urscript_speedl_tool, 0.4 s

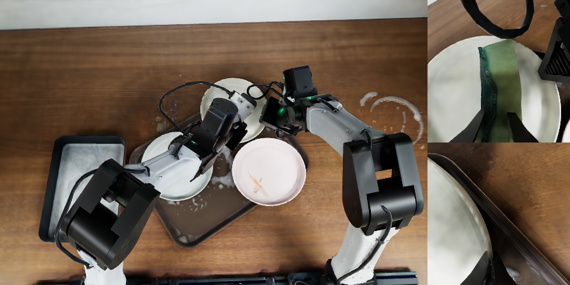R 143 871 395, -34 89 30, 88 41 -24, 3. L 56 822 382, 39 63 67, 80 13 -59, 17. Camera 894, 0 93 35, 100 0 0

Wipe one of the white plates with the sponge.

speedl(in_tool([0.000, 0.000, 0.000, 0.00, 0.00, 0.00]), a=5) # right
rq_move(255) # right
speedl(in_tool([-0.011, 0.000, 0.012, 0.00, 0.00, 0.00]), a=5) # left
rq_move(255) # left
